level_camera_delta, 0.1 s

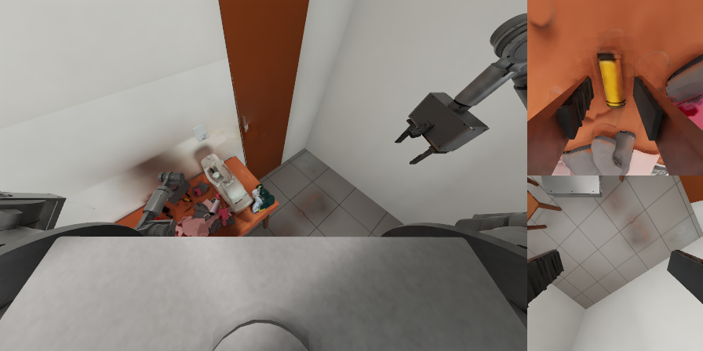R 525 405 365, 1 100 -1, 0 1 100, 96. L -564 1007 432, 0 100 0, 45 0 89, 37. Base. Camera 1038, 0 85 53, 100 0 0

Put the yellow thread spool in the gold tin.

R500500500 L500509500500500500499
